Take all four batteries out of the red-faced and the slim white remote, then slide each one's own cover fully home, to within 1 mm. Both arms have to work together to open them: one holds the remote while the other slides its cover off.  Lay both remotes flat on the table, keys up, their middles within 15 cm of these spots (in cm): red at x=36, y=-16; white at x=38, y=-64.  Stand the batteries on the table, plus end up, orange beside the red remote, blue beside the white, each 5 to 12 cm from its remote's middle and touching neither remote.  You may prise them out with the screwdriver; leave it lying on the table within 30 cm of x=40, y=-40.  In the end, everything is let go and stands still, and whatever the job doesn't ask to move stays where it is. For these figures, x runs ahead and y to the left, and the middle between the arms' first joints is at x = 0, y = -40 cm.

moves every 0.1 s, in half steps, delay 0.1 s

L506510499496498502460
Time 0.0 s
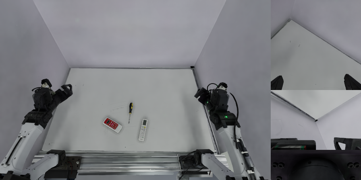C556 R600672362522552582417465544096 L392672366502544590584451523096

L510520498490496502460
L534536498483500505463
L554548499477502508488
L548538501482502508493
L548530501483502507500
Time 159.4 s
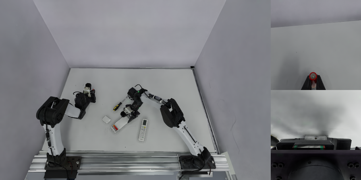C556 R480738349444566450568503427054 L414729404520532593598501479009

R503504503 L499522494494500501500
R503504503 L499524494494500501500
R503504503 L499524494494500501500
R503504503 L499524494494500501500
R503504503 L499522494494500501500
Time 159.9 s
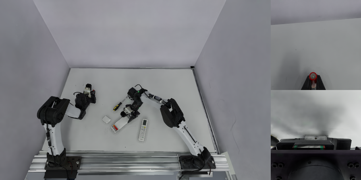C556 R480738349444566450568503427054 L414731403520534592598501479009

R503504503 L499522494494500501500
R503504503 L499522494494500501500
R503504503 L499524492494500501500
R503504503 L499524492494500501500
R503504503 L499524492494500501500
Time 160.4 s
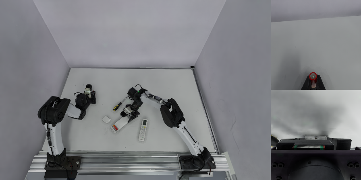C556 R480738349444566450568503427054 L414733403520535592598501479009

R503504503 L499524492494500501500
R503504503 L499524492494498501500
R503504503 L499528492492498501500
R503504503 L498530490492500501500
R503504503 L496534491489500500500
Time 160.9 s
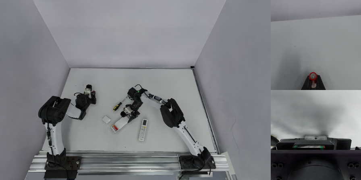C556 R480738349444566450568503427054 L414733403520535592598501479009

R503504503 L496534491489500500500
R503504503 L500500500500500500500
R503504503
R503504503
R503504503
R503504503 L500502500500500500508
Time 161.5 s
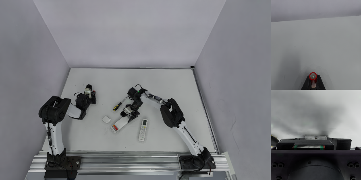C556 R480738349444566450568503427054 L414733403520534592598501479009

R503504503 L500502500500500500508
R503504503 L500502500500500500506
R503504503
R503504503
R503504503
R503504503
R503504503
R503504503 L499502498500500500519
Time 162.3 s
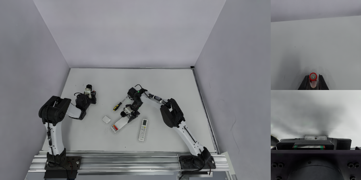C556 R480738349444566450568503427054 L414733403520534592598501479016

R503504503 L501500497500500500519
R503504503 L498492490500500500513
R503504503 L497486482
R503504503 L493474468
R503504503 L492462456
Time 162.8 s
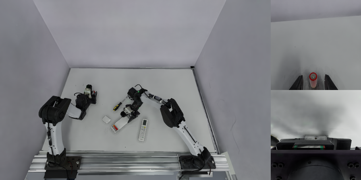C556 R480738349444566450568503427054 L414734402520535592598501479035

R503504503 L493452457
R503504501 L495452467
R503504503 L497474477
R503504503 L496494480
R503504503 L497504482494500501500
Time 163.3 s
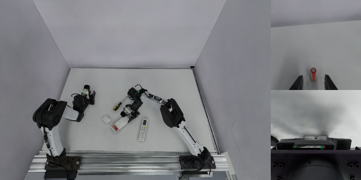C556 R480738349444566450568503427054 L413726399520531593598501479035

R503504503 L497504482494500501500
R503504503 L497502484494500501500
R503504503 L497502484494500501500
R503504503 L497500488
R503504503 L499498494
R503504503
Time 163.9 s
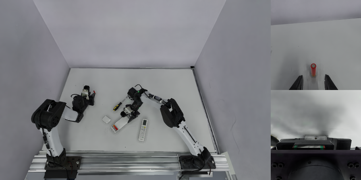C556 R480738349444566450568503427054 L413726397520534592598501479035

R503504503 L499504498
R503504503 L499504498
R503504503
R503504501
R503504503
R503504503 L509492492502506499517
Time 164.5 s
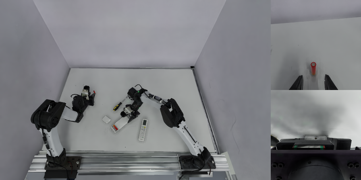C556 R480738349444566450568503427054 L413727396520535592598501479035

R503504503 L519488483504510500517
R503504501 L534480462507516501511
R503504503 L548472449512518502500
R503504503 L564472436513520501500
R503504501 L572472434515518500500
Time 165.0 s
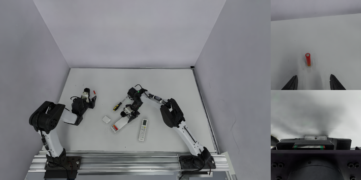C556 R480738349444566450568503427054 L417727388525536590596501473051

R503504503 L562476445513512501500
R503504503 L554488449510508502500
R503504503 L549494451506502504500
R503504503 L548504445502500506500
R503504503 L532502462
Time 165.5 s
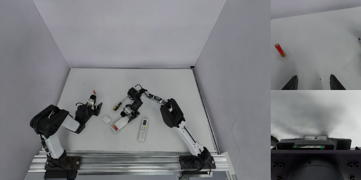C556 R480738349444566450568503427054 L430728375534537587592504462051

R503504501 L530506463497500503500
R503504503 L529512461493500505500
R503504503 L539522449486504508500
R503504503 L535524455485504506500
R503504503 L531532450479504511500
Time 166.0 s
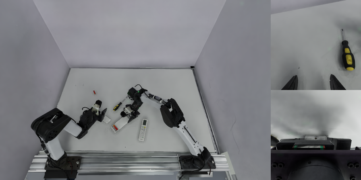C556 R480738349444566450568503427054 L440730366538541583589506456051

R503504503 L527538445473506514500
R503504503 L529538440472508516500
R503504503 L537536430468514518500
R503504501 L537536428465516519500
R503504503 L528530443470512517500
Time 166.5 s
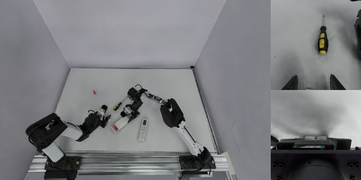C556 R480738349444566450568503427054 L446734354542555572584506446051

R503504503 L535514444470516515500
R503504503 L540502441468520516500
R503504503 L535500450472518512500
R503504503 L541490452477518508500
R503504503 L534494457482516508500
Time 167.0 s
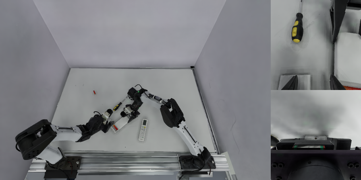C556 R480738349444566450568503427054 L453732345546567559577503437051

R503504503 L537492458483516507500
R503504503 L531488471488512503500
R502504504 L537492469489514500500
R502504504 L537498465489514500500
R502504504 L539500464489516500500
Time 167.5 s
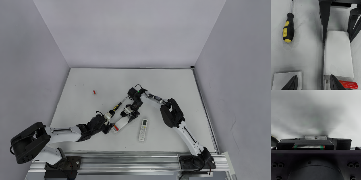C556 R480738349444566450568502427054 L456731340547571553573503432051

R502504504 L532492478493510499500
R502504504 L530486489495506498500
R502504504 L527484493497504497500
R502504504 L527486493497504497500
R502504504 L524488490497504499500
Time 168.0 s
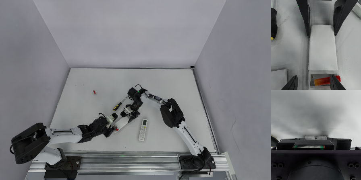C556 R480738349444566450568502427054 L459731337548573548569502428051

R502504504 L522490491496506500500
R502504504 L521488493
R502504504 L520488500
R502504504 L518488501
R502504504 L517488504
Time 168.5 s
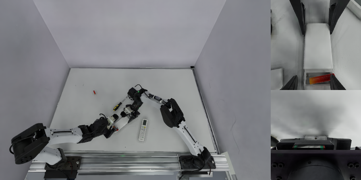C556 R480738349444566450568502427054 L460731335548574546568501427051

R502504504 L517488504
R502504504 L517488504
R502504504 L517490504
R502504504 L509496501
R502504504 L501504497
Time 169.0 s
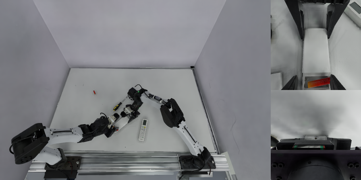C556 R480738349444566450568502427054 L462729336550573546567500426051

R502504504 L499508498
R502504504 L497506499
R502504504 L497506499
R502504504 L497506499
R502504504 L500506500
R502504504 L500504500
R502504504
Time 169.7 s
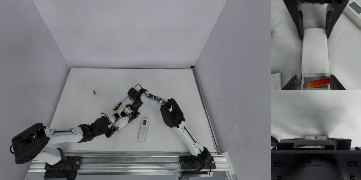C556 R480738349444566450568502427054 L462730336550574545567500426051

R502504504
R502504504
R502504504
R502504504 L499496498503504501465
R502504504 L497494497503508503465
R502504504 L492492491505522511477
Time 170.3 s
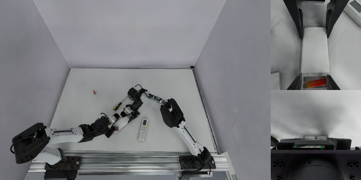C556 R480738349444566450568502427054 L462730335550574545567500426017

R502504504 L487490486508536518500
R502504504 L484480487512544523500
R502504504 L483470492516548522500
R502504504 L485468500518548521500
R502504504 L486470504518546521500
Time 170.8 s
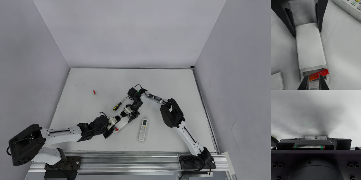C556 R480738349444566450568502427054 L461727334551577538550510414017

R502504504 L489480500515548524500
R502504504 L490486498512550528500
R502504504 L491492495512552532500
R502504504 L492498492510554535500
R502504504 L493508488508552538500
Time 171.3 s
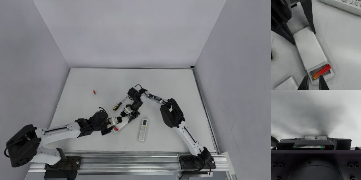C556 R480738349444566450568502427054 L462722335549581532524522405017

R502504504 L489516485505552542500
R502504504 L490518482502550545500
R502504504 L490516481502550545500
R502504504 L491516478501550548500
R502504504 L487516475501550549500
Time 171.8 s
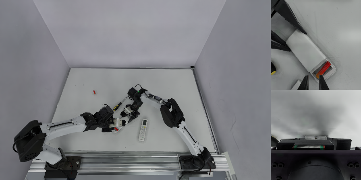C556 R480738349444566450568502427054 L465722335539590522493526404017

R502504504 L484520478500548552500
R502504504 L481522482501546554500
R502504504 L482526484500542552500
R502504504 L481526486501536549500
R502504504 L480524489501530543500
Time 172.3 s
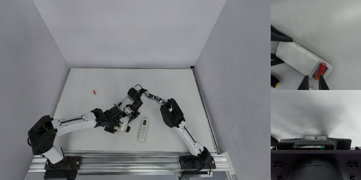C556 R480738349444566450568502427054 L470724333520597515463522410017

R502504504 L479520492501526539500
R502504504 L481518495500524535500
R502504504 L481518497500522530500
R502504504 L481516495501518528500
R502504504 L478516494500516526500
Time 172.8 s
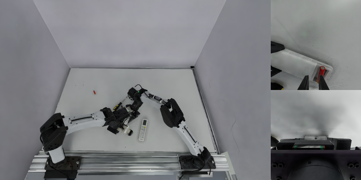C556 R480738349444566450568502427054 L471727332508599514450516415017

R502504504 L476510495500512520500
R502504504 L477506497500510515500
R502504504 L475504498499506513500
R502504504 L477504497498506512500
R502504504 L480504498498506512500
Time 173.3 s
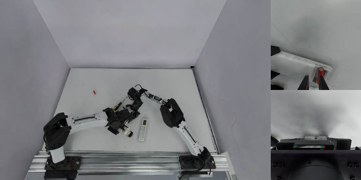C556 R480738349444566450568502427054 L471728332503599514446514417017

R502504504 L482504499499504509500
R502504504 L487504501501502506500
R502504504 L492502501
R502504504 L496502502
R502504504
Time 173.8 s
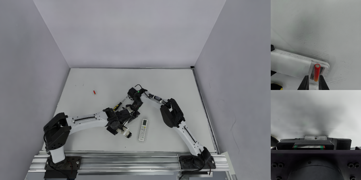C556 R480738349444566450568502427054 L469728332500599514444512418017

R502504504
R502504504
R502504504
R502504504
R502504504 L500502500502500504500
R502504504 L500504500503500507500
R502504504 L498506501504502516500
R502504504 L498506501508504518500
R502504504 L496506500509504522500
R502504504 L491506499510504524500
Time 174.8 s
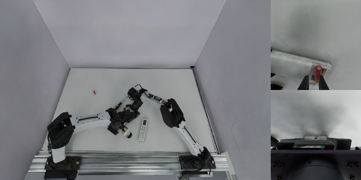C556 R480738349445567450568502427054 L469730332493598517441509420017

R502504504 L489506500507502521500
R502504504 L489508500505500517500
R502504504 L490508498503500512500
R502504504 L492508497502498510500
R502504504 L491510495501498508500
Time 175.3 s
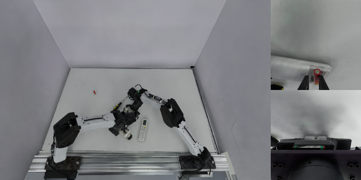C556 R480738349445567450568502427054 L469732332484597519439506421017

R502504504 L491512495501498506500
R502504504 L491514495501498506500
R502504504 L491514495498496505500
R502504504 L491514495498496505500
R502504504 L493510494
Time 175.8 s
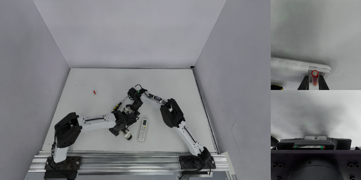C556 R480738349445567450568502427054 L468733332482596519438504421017

R502504504 L496504495
R502504504 L496504495
R502504504 L496504495
R502504504 L496504495
R502504504 L496504495
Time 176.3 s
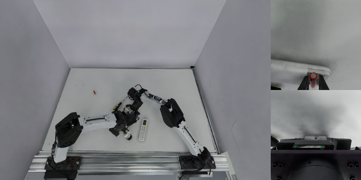C556 R480738349445567450568502427054 L468733332482596519440504420017

R502504504 L496504495
R502504504 L497504497
R502504504 L497504497
R502504504 L497504497
R502504504 L497502497
R502504504 L497502497
R502504504 L497502497
R502504504 L497502497
R502504504 L497502497
R502504504 L497502497
R502504504 L497502497
R502504504 L497502497
R502504504 L497502497
R502504504 L497502497
R502504504 L497502497
R502504504 L497502497
R502504504 L498502496
R502504504 L499502498
R502504504 L499502498501502502490
R502504504 L497502499501500502490
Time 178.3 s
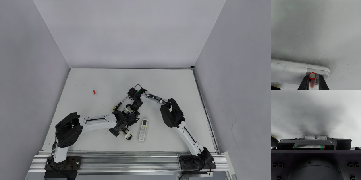C556 R480738349445567450568502427054 L468734332480596519440504420013

R502504504 L500502500500500500494
R502504504
R502504504
R502504504
R502504504
R502504504
R502504504
R502504504
R502504504
R502504504
R502504504
R502504504
R502504504 L497492499500500500500
R502504504 L492486497499500503500
R502504504 L492472497
R502504504 L490456496
R502504504 L496442502502496495500
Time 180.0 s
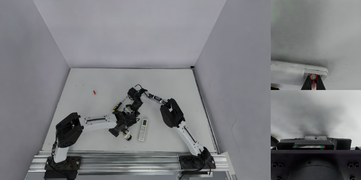C556 R480738349445567450568502427054 L467734331479596519439502420009

R502504504 L505426511505494487500
R502504504 L506416524512488473500
R502504504 L509412535518482462500
R502504504 L498420546524474450500
R502504504 L489434550527470447500
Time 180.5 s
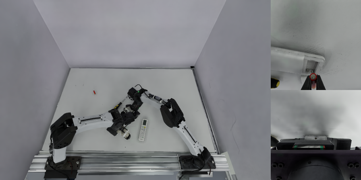C556 R480738349445567450568502427054 L464726333486597520444509417009

R502504504 L483448551527468447500
R502504504 L484450555528466444500
R502504504 L487450556528464444500
R502504504 L486450558530462444500
R502504504 L489450561531462445500
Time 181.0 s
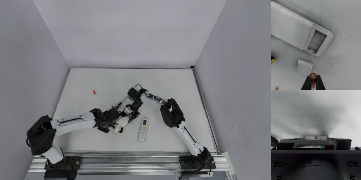C556 R480738349445567450568502427054 L452724337502596529466527410009

R502504504 L492452562531462445500
R502504504 L493452566529460446500
R502504504 L497450569529460446500
R502504504 L499446574531460445500
R502504504 L503444577531460445500
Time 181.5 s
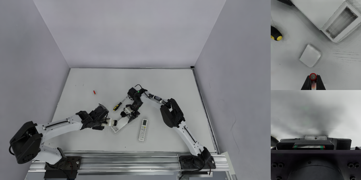C556 R480738349445567450568502427054 L443723344513591540494541409009

R502504504 L505442583533458445500
R502504504 L506440586533458445500
R502504504 L505438589533458445500
R502504504 L504436592535458444500
R502504504 L503434594535458444500
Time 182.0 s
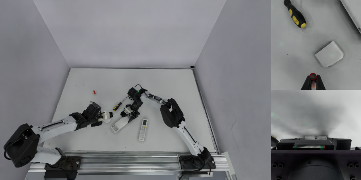C556 R480738349445567450568502427054 L438724353520583552525547415009

R502504504 L503432594537460443500
R502504504 L501432595536460441500
R502504504 L500436596536460441500
R502504504 L496440593535462444500
R502504504 L495440591533462445500
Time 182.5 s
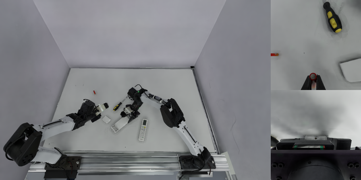C556 R480738349445567450568502427054 L433723363524572565555545430009

R502504504 L491438591535464444500
R502504504 L489434592536464441500
R502504504 L484436590536466441500
R502504504 L481434588536466441500
R502504504 L478430590536468441500
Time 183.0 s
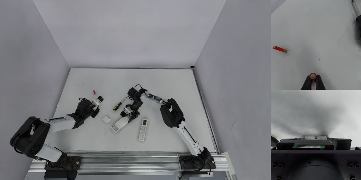C556 R480738349445567450568502427054 L427724373524561576578534448009

R502504504 L475428589538468440500
R502504504 L469428590538470442500
R502504504 L465430587537472445500
R502504504 L459436583537474449500
R502504504 L456440580535476455500
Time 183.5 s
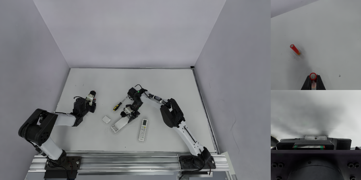C556 R480738349445567450568502427054 L418726383522549584593515467009

R502504504 L472436566534482464500
R502504504 L478440561533486471500
R502504504 L488440557534490477500
R502504504 L487446556531490480500
R502504504 L487442551530490485500
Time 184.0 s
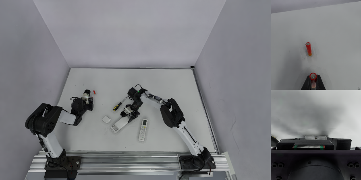C556 R480738349445567450568502427054 L412731387519545587597504476009

R502504504 L491440550529492487500
R502504504 L495448545528494488500
R502504504 L495452544526494489500
R502504504 L494458542522494491500
R502504504 L494462537520496491500
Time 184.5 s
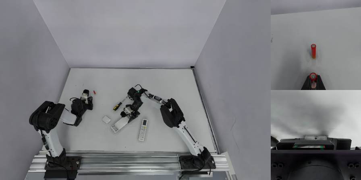C556 R480738349445567450568502427054 L411731390519540590598502478009

R502504504 L495468535519496494500
R502504504 L496474532517496495500
R502504504 L496472532516496496500
R502504504 L497472529513496495500
R502504504 L496472526511496495500
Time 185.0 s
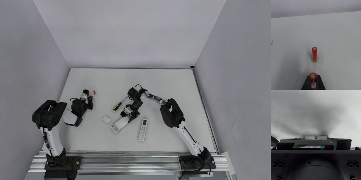C556 R480738349445567450568502427054 L411732391519536591598502478009

R502504504 L496472526511496495500
R502504504 L496472526509496496500
R502504504 L496472526509496496500
R502504504 L497474523509496496500
R502504504 L497474519510496498500
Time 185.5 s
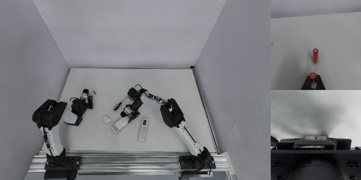C556 R480738349445567450568502427054 L411731393519536592598501479009

R502504504 L499476513510498498500
R502504504 L499478509508498499500
R502504504 L501482506508500499500
R502504504 L500484504506500499500
R502504504 L500484504506500499500
